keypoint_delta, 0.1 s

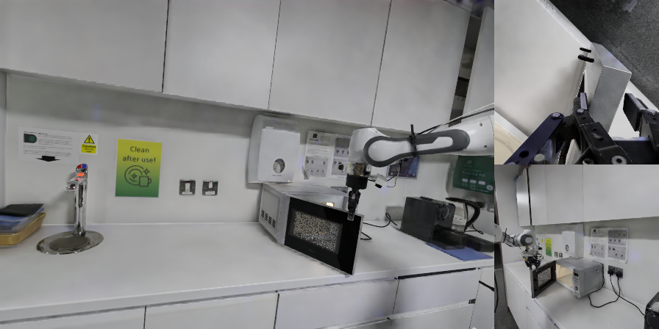R 438 250 913, 3 100 4, -46 5 -88, 43. Camera 491, 1 10 99, 99 -11 0

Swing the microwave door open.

R439504438507501486490499509
